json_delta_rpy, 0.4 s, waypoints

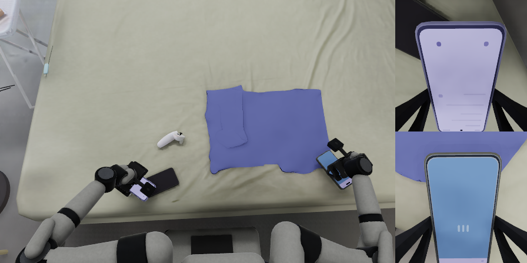R 365 -512 62, 13 10 -99, 48 -88 -2, 77. L 339 303 81, 0 1 -100, -80 60 1, 77. Camera 46 46 1167, 42 0 -91, -4 -100 -2

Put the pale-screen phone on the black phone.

{"right": {"position": {"x": 37.1, "y": 51.9, "z": 4.4}, "rotation": {"roll": -0.5, "pitch": -0.8, "yaw": 7.3}, "grip": 0.67}, "left": {"position": {"x": 8.9, "y": -62.2, "z": -10.8}, "rotation": {"roll": -0.1, "pitch": -0.5, "yaw": 5.7}, "grip": 0.67}}
